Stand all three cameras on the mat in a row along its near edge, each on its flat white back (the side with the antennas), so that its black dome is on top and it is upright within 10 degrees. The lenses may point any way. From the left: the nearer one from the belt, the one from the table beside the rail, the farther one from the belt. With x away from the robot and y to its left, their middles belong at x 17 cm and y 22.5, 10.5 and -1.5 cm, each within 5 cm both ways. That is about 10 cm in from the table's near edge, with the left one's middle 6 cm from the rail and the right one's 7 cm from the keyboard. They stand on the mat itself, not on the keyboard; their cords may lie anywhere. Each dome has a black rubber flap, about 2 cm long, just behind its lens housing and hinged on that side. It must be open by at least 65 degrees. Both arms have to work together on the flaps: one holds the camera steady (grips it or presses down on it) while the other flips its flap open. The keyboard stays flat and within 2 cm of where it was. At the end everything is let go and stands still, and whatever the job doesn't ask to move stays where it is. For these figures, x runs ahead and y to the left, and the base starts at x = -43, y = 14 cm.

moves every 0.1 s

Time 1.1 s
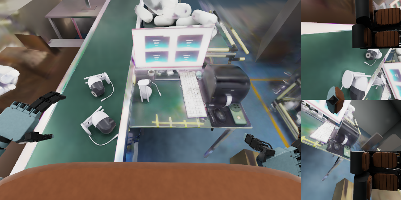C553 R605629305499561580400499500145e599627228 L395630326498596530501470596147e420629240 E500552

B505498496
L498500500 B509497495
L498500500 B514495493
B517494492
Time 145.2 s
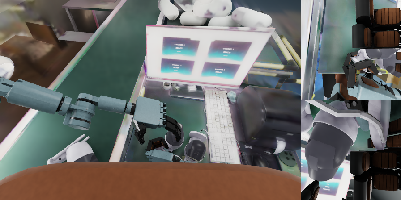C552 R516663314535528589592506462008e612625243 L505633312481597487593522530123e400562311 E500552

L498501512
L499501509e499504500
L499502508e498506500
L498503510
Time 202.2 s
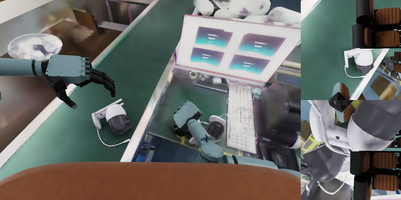C552 R545657333562576481488486402082e600616266 L442597329485597482577522559119e344543281 E500552

R499500503
R499499503
R499499502
R499500502
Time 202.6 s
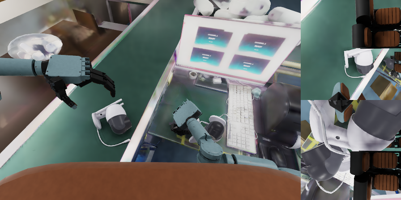C552 R545657335562576481488486402082e600616267 L442597329485597482577522559119e344543281 E500552

R499500502
hold
hold
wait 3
R494493505499500504490
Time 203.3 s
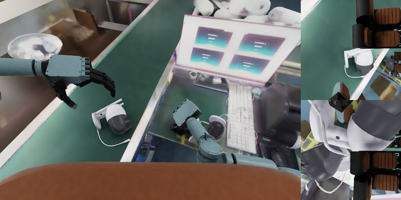C552 R544656335561577481488485402082e600616267 L442597329485597482577522559119e344543281 E500552

R489487510498500508490
R490486512498500510490
R492489511498499511490
R495492509497499512490
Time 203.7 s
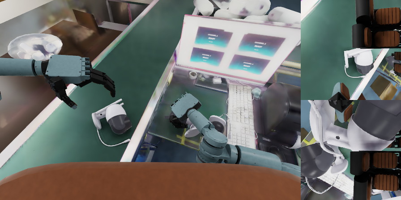C552 R540651339551584480491481402082e601614270 L442597329485597482577522559119e344543281 E500552

R499495508497500513490
R501496508497500513490
R502498507497500513490
R502499507497500514490
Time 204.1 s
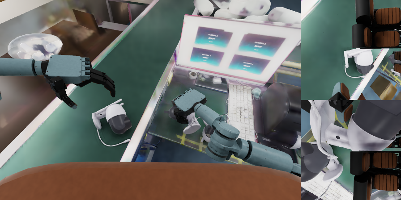C552 R539649343531592476497475403082e608614269 L442597329485597482577522559119e344543281 E500552

R503499506496500514490
R504499506496500515490
R503500507497500515490
R504501506497500514490
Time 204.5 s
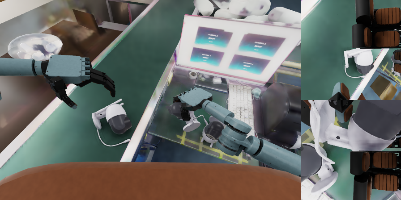C552 R539648346512595472503471404082e614614266 L442597329485597482577522559119e344543281 E500552

R504501505496500514490
R504501506496500515490
R504501506497500514490
R504501504498500508490
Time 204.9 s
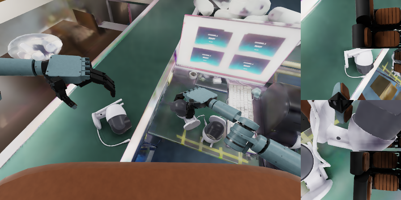C552 R541648348490594467511468406081e618615262 L442597329485597482577522559119e344543281 E500552

R503501503498500507490
R502500504498499510490
R502500504498500509490
R503501504497500508490
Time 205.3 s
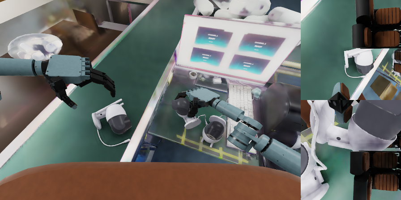C552 R541648349478591464516467407081e620615261 L442597329485597482577522559119e344543281 E500552

R502500503498500509490
R503500504498500508490
R501501502498500506490
R501501503499500505490
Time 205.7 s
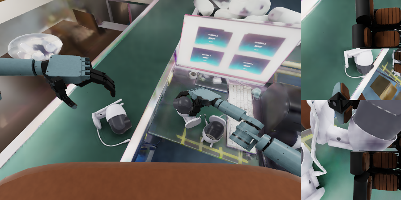C552 R542648351470587462519466408081e621615261 L442597329485597482577522559119e344543281 E500552

R501501502499500506490
R501501502498500506490
R501500502498500506490
R502500503499500505490
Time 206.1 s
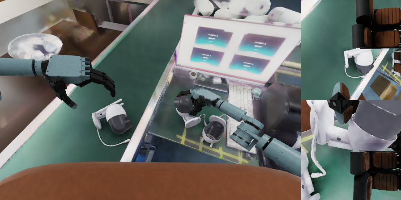C552 R542648351461583460523466409080e621615261 L442597329485597482577522559119e344543281 E500552

R501501502499500504490
R501501502499500504490
R501500502499500505490
R501500502498500506490
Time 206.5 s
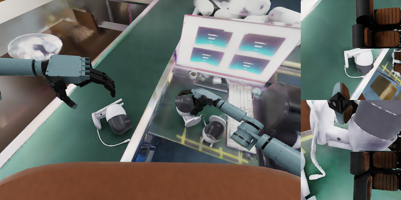C552 R543648352456580459525467409080e621615261 L442597329485597482577522559119e344543281 E500552

R501501502498500506490
R501501502499500505490
R501500502499500503490
hold
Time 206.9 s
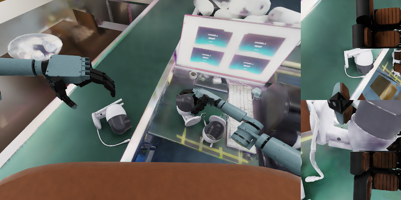C552 R543648353451576457527467410080e621614262 L442597329485597482577522559119e344543281 E500552

hold
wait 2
R503504498
R506507498499501500490
R507508498
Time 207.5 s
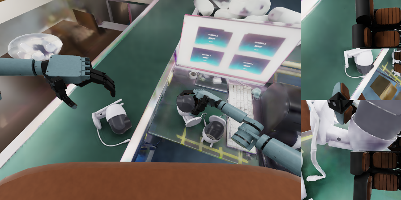C552 R544649353450575457527466410080e621614261 L442597329485597482577522559119e344543281 E500552

R507506498499501499490
R504504499
R503504499
R504505499499501500490
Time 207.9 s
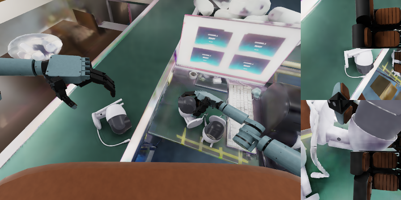C552 R546651352450575457526465410080e622615260 L442597329485597482577522559119e344543281 E500552

R504506499
R504505499
R504504499
R503504499
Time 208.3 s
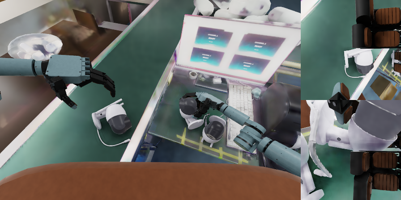C552 R548653351450575457525465410080e622615260 L442597329485597482577522559119e344543281 E500552

R502504499499501499490
R502502500
R501502500
R501503500
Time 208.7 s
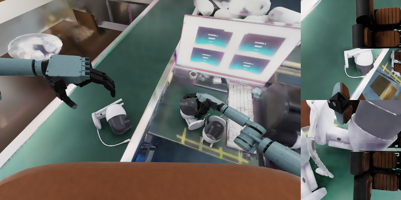C552 R549654351450575456524463410080e622615259 L442597329485597482577522559119e344543281 E500552

R502503499
R501503499
R501503500
R501502500
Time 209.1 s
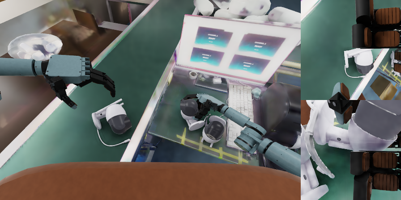C552 R550656351451575456524463410080e622615259 L442597329485597482577522559119e344543281 E500552

R501502500
R501502500
R501503499
R501503499
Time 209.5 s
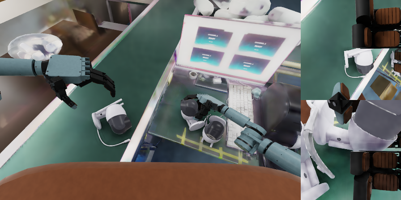C552 R550656351451575456524463410080e622615259 L442597329485597482577522559119e344543281 E500552

R501503500
R501502500
R501502500
R501502500
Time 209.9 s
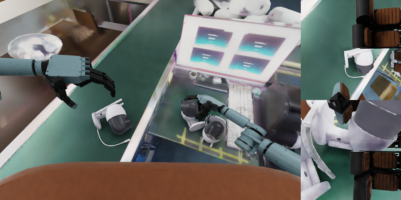C552 R551657351451575456524463410080e622615259 L442597329485597482577522559119e344543281 E500552

hold
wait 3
R500501500
R500502500
R500503500
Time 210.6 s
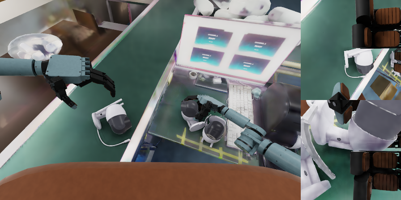C552 R551658351451575456524463410080e622615259 L442597329485597482577522559119e344543281 E500552

R500503500
R500503500499500499490
R500503500
R500502500
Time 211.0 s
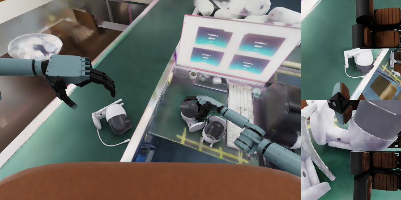C552 R550659351451575456524462410080e621615259 L442597329485597482577522559119e344543281 E500552

R500503500
R500503501
R500503501
R500503500500501499490
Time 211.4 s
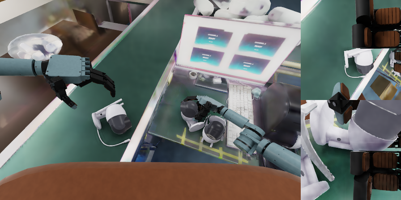C552 R550659351450575456523462410080e621615259 L442597329485597482577522559119e344543281 E500552

R500500500500500500490
R500500500500500500490
hold
hold
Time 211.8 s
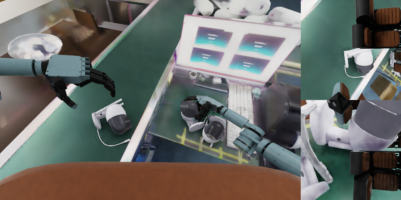C552 R550659351451575456523462410080e621616259 L442597329485597482577522559119e344543281 E500552

hold
hold
R501500499500500500525
R501500498500500500525
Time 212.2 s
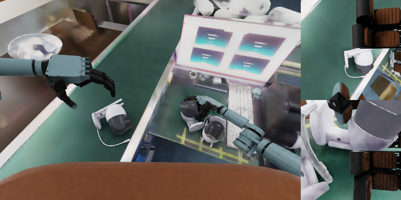C552 R550659351451575456523463410085e621616259 L442597329485597482577522559119e344543281 E500552

R501500499500500500540
R501500499500500500525
R501500499500500500512
hold
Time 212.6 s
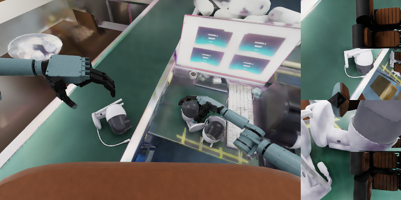C552 R550659351451575456523463410113e621616259 L442597329485597482577522559119e344543281 E500552

R502496501
R503492502
R506489503
R507488503
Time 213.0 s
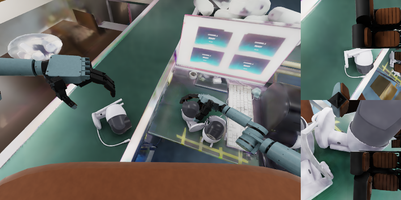C552 R552656351451575456523462410113e624614259 L442597329485597482577522559119e344543281 E500552

R508485504
R508483505
R509482505
R509481505
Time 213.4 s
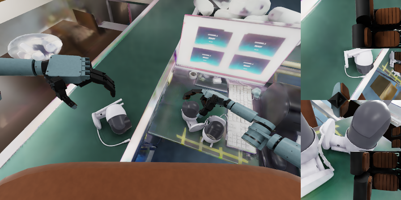C552 R555648353451575456523462410113e629611261 L442597329485597482577522559119e344543281 E500552

R509481506
R509482507
R505490505
R502498501
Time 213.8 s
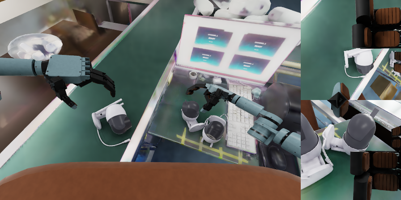C552 R558642355451575456523463410113e633607263 L442597329485597482577522559119e344543281 E500552

R500500500
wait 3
R500483500500500500506
R501465502500500500506
R498463500503497498506
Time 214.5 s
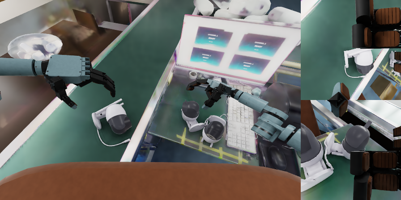C552 R557633355452575456524463410118e636603265 L442597329485597482577522559119e344543281 E500552

R494469497505495497500
R489475494507491496500
R485480491508488495500
R483483489509487494500
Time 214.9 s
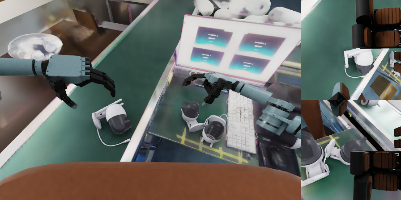C552 R553624353461582457533469411120e640596269 L442597329485597482577522559119e344543281 E500552

R482484487510487494500
R481484487511486494500
R480484488511486494500
R480485488510486494500
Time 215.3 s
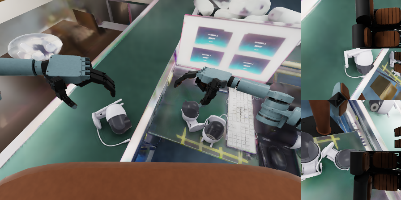C552 R543616346479591465551480416121e641588276 L442597329485597482577522559119e344543281 E500552

R481485487510486494500
R481484488511486494500
R480484488511486494500
R480484487510486494500
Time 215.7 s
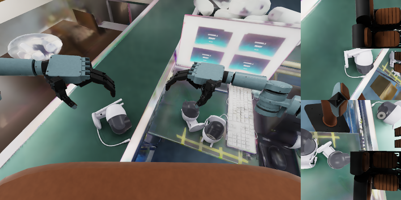C552 R536611342492597476564486425121e639581282 L442597329485597482577522559119e344543281 E500552

R480484487510486494500
R488491493506492497500e492496508
R497498499502498500500e496505501
R500502501
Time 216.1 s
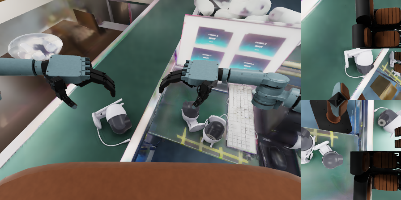C552 R530607338499599484573489433121e636577286 L442597329485597482577522559119e344543281 E500552

hold
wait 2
B496499494
B492498489
B488498484
